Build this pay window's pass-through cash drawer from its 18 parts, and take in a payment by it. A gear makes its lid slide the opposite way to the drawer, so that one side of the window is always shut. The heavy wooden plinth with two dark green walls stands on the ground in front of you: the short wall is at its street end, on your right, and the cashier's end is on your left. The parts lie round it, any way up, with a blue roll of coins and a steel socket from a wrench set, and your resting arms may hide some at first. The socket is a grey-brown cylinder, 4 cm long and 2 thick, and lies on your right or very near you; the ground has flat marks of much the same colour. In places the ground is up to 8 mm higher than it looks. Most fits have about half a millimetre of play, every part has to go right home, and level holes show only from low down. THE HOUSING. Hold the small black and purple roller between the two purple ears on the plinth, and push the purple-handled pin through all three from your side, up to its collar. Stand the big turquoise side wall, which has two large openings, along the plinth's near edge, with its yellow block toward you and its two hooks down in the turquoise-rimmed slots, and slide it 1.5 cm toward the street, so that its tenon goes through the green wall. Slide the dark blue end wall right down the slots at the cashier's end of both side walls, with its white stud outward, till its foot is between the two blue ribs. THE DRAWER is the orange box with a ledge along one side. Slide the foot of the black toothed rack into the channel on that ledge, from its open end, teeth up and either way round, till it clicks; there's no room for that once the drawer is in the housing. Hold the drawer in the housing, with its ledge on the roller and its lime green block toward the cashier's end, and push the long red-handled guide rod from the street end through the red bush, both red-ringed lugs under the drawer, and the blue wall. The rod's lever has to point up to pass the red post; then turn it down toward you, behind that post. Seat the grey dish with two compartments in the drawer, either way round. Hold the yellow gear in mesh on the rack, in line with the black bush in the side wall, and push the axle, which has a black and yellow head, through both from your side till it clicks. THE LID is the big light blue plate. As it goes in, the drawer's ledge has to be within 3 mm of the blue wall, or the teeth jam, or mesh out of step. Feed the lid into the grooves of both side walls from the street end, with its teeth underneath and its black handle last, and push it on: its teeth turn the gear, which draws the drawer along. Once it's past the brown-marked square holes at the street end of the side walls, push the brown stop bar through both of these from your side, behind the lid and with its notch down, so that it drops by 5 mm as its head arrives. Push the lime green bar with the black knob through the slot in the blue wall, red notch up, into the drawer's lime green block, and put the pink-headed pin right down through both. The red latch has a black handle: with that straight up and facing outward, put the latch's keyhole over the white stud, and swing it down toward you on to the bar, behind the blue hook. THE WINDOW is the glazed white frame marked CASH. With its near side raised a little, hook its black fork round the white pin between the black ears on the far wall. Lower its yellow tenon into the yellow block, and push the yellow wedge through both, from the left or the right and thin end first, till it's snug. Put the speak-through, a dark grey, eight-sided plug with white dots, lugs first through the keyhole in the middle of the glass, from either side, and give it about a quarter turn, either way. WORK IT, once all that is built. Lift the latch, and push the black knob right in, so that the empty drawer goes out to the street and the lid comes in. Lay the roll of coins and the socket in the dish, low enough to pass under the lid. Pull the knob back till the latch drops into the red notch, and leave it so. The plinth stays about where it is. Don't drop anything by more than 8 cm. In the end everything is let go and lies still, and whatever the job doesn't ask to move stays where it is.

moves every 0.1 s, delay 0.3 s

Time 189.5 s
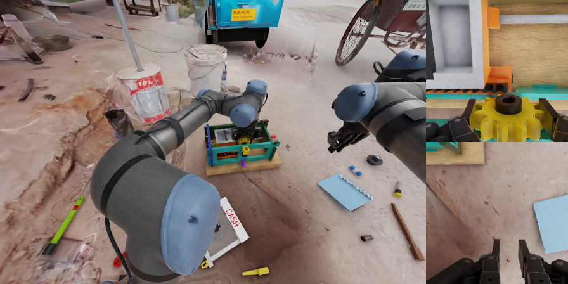C549 R610611338499600499599501512022 L534647377496600499599504512067

L500512500
L500512499
L500512499
L500510499
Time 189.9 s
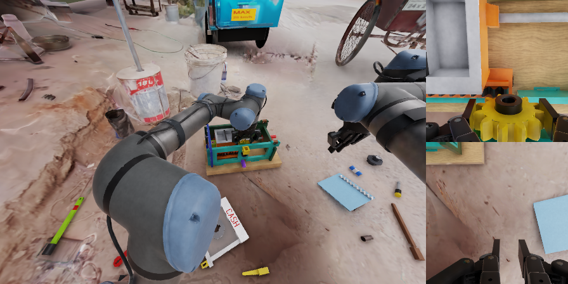C549 R610611338499600499599501512022 L534650377496600499599504512067

L500508500
L500506500
L500505500
L500505499
